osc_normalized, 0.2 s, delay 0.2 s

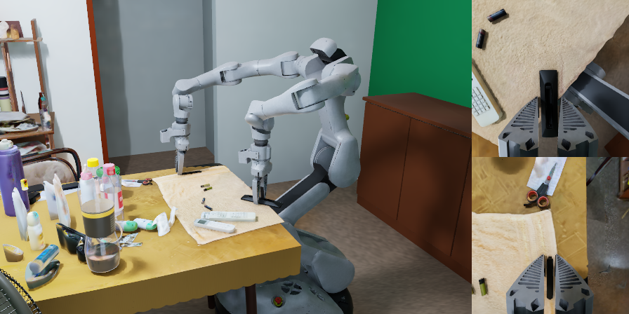R 584 -285 27, 9 0 -100, 2 -100 0, 26. L 334 119 20, 0 0 -100, -76 -65 0, 54. Camera 1009 1688 827, -32 -88 -34, -94 34 0

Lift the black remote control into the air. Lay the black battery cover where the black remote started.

[0.002, 0.004, 0.001, 0.001, -0.004, 0.001, 0.58, -0.006, 0.004, -0.004, 0.000, 0.000, 0.000, 0.11]
